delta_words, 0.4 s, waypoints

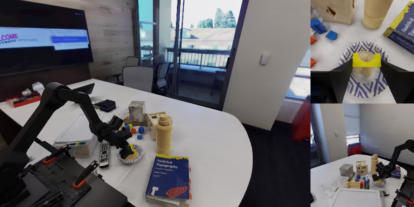R -150 585 612, 54 79 28, 46 0 -89, 56. Camera 648, 0 43 90, 100 1 0

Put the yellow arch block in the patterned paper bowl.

R left 4 down 10 near 3 tipaway 0 close 8
